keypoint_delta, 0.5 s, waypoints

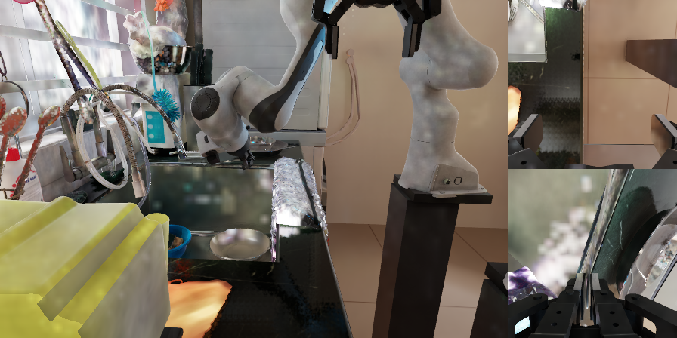R -15 256 953, 27 57 78, -25 -74 62, 5. L 146 -17 440, 2 100 0, 100 -2 -6, 85. Camera 296, 0 29 96, 100 0 0

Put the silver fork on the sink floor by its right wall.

R433645524500506493503514489
